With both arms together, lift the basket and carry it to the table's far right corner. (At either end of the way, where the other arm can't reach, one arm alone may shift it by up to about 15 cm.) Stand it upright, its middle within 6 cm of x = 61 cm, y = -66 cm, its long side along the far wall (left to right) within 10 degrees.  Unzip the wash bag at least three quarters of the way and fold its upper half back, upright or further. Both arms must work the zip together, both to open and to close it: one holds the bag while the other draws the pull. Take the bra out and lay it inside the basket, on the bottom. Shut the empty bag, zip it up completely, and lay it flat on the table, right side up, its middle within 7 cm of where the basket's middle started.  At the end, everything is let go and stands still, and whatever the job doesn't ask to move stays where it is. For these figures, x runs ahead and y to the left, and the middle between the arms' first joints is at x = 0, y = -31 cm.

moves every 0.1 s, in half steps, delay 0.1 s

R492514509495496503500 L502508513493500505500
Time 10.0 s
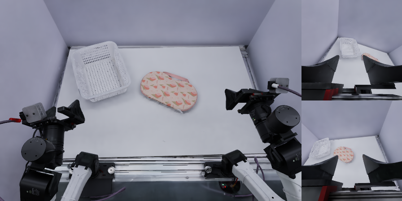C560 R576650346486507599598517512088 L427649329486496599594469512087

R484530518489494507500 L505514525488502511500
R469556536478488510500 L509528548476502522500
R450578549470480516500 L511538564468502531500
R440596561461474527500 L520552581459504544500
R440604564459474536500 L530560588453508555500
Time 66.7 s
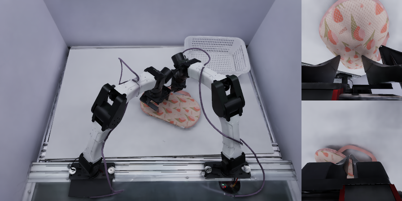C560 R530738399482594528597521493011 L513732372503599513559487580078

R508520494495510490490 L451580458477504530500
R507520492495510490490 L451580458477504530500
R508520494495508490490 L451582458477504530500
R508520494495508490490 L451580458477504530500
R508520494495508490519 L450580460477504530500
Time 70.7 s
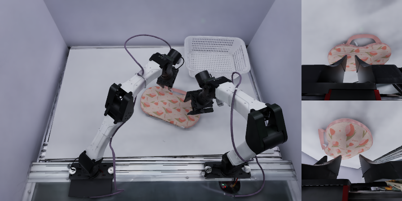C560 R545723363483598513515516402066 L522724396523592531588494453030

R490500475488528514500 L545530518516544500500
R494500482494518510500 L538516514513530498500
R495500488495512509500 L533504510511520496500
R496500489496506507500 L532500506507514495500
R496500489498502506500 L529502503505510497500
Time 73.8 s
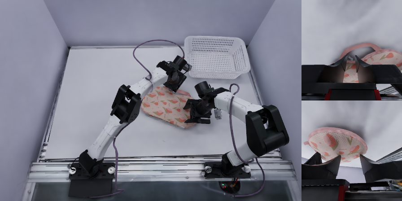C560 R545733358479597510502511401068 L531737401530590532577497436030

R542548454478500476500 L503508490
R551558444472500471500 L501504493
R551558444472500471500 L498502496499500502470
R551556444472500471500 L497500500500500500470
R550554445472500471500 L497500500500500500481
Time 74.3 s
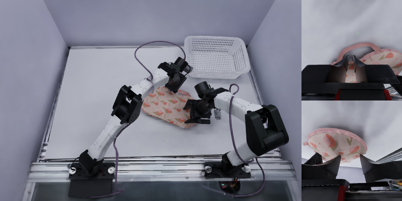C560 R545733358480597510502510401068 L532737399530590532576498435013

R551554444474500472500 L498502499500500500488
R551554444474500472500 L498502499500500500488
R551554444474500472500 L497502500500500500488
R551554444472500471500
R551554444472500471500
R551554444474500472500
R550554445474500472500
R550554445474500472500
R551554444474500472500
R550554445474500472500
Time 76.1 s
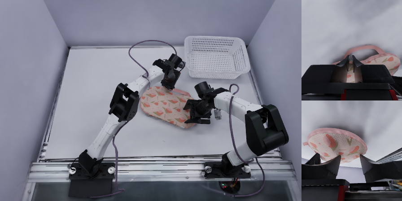C560 R545734358480597510502510401068 L525738405530590531588486455012

R551554444472500471500 L388502541480428493490
R550554445474500472500 L388504523475430495490
R550554445474500472500 L389504510473430498490
R551554444474500472500 L388504496469430500490
R551554444472500471500 L387504485466428503490
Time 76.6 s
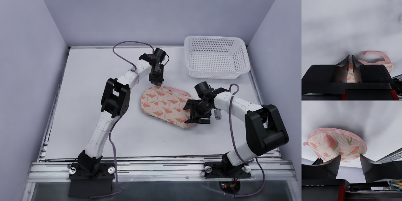C560 R545734358480597510502510401068 L509738410524592530597477492011

R551554444472500471500 L387504472464428506490
R550554445474500472500 L388504459461428506490
R551554444474500472500 L392504445461428509490
R550554445474500472500 L396504434460426510490
R550554445474500472500 L405502424464426508490
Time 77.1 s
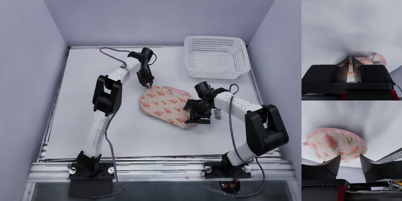C560 R545734358480597510502510401068 L494739404516596521592477533011

R551554444472500471500 L413500417469426508490
R551554444472500471500 L423500408474432506490
R551554444474500472500 L435498410480436504490
R551554444474500472500 L454496437488454505490
R551554444472500471500 L467494464492468506490
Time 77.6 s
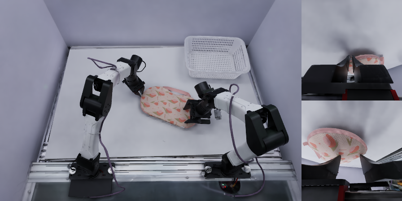C560 R545734358479597510502510401068 L484739389512599512574483566011

R551554444472500471500 L478492489496482507519
R550554445472502471500 L480492493496488507519
R550554445472502471500 L480492493496490507517
R550554445472502471500 L485488495498492506500
R551554446472502471500 L488488495499494504500
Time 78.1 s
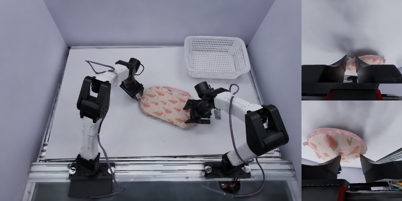C560 R545734358479597510502510401068 L482740387508599510570487571029

R551554446472502471500 L490488499
R551554446474502472500 L492488503
R550554445472502471500 L476472516505506491500
R550554445472502471500 L458458527508514481500
R550554445472502471500 L470458538517532459500
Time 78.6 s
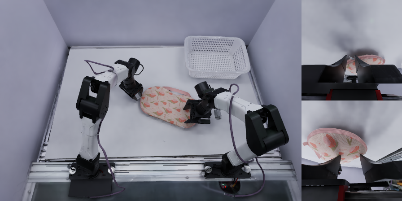C560 R545734358479597510502510401068 L479737388510599511568486572029

R552554445472502471500 L496464539522550440500
R551554446472502471500 L534474534530564425505
R551554446472502471500 L559482532532574417505
R525522471486502485500 L568482534536578412506
R500490497500502500500 L569486536538578409500
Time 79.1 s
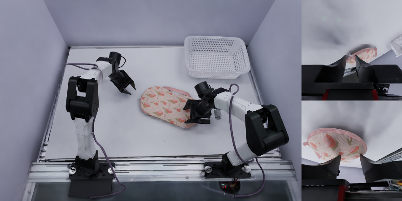C560 R545733358479597510502510401068 L477731394546588515572453551034

R501472496 L564492542537576408500
R503454497 L561486542539576405500
R504436498 L559478535542574405505
R500420506 L557474520541574403505
R519432506509482489500 L559486490528556424500
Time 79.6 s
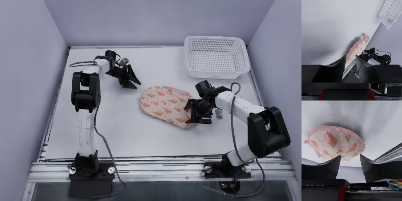C560 R545728358480597509502510401068 L485731404583555503554417513040

R541452498514464475500 L561498468517536446500
R561470494520446462500 L548500457507520464500
R571474495525436456500 L538494474508514472500
R574472500529430454500 L532474496515510476500
R574468506530428452500 L526468504515508479500
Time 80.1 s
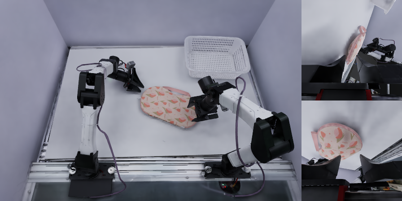C560 R553722356493598516535518408068 L489735400591541494542409507040

R576468507532428451500 L521470503514508480500
R576472507531428448500 L521470500511508481500
R579474507531428448500 L520472498510508482500
R582480502530428447500 L515478497507506485500
R581482504530428447500 L508482499506504490500
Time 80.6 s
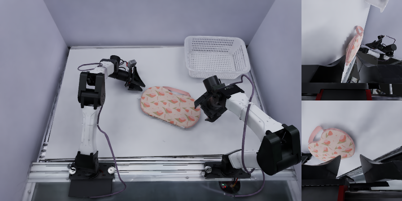C560 R563718355506595532570519431068 L492732400593536493536407502040

R579480510533428446500 L503488503505502494500
R569480515532434451500 L499494502
R561480518529440454500
R548480520524452463500
R539482523519462469500 L497504500
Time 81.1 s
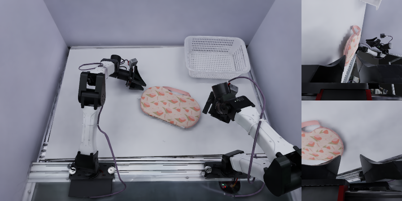C560 R575717353512586549594507465068 L492730400594533492533406500040

R526486522514476478500 L497504500
R517490520510486485500 L497504500
R511492518509494489500 L497504500
R510492516508498494500
R508492515508502494500
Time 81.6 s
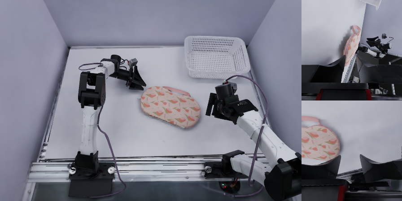C560 R577716353512584553597501476068 L492730400594533492533406500040

R508490515510502495500
R507492514508502497500
R505494510505502497500
R502496504
hold
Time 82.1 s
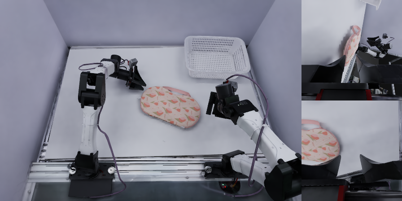C560 R578715355514582556597500476068 L492730400594533492533406500040

hold
hold
hold
hold
L501502498499500502517
L505502497499500502517
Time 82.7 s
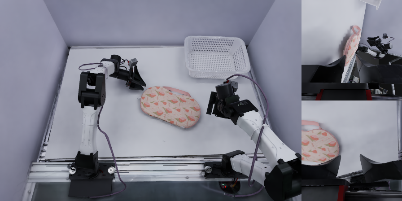C560 R578715355515581556597499475068 L492731400594533492533406499044

L516502490499504502512
L526502485499506502500
L538500480499510502500
L545500475497512500500
L541500477497510500500
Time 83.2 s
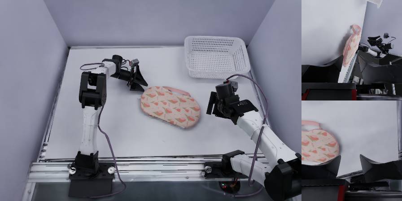C560 R578715355515581556597499475068 L496731398594534490534406498056

L531498482497508500500
L522500487497506500500
L519500490
L519494490500504500500
L522488490500506500500
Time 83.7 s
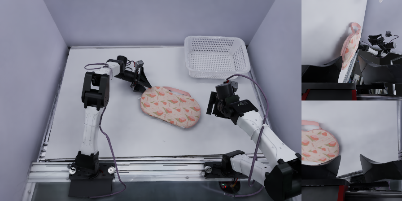C560 R578715355515582556597499475068 L499731396593534487534406497056

L523482488503506500500
L522476490504506498500
L521468491505506497500
L519462493507504498500
L519462493507504498500
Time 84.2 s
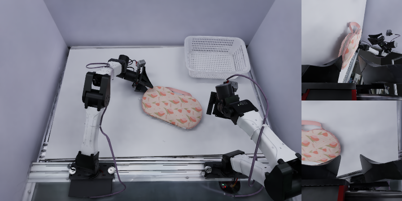C560 R579715355515582556597499475068 L501728395593534486534406494056

L519462493507506498500
L516474493503504497500
L514486493
L512490495
L510490495
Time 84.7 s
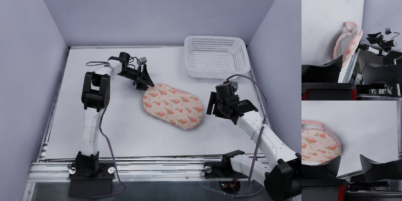C560 R578715355515582556597499475068 L503725395593534486533406491056

L510490495
L511490496
L510490495
L508490497
L506490500
L502492501
L500492503
L500492503
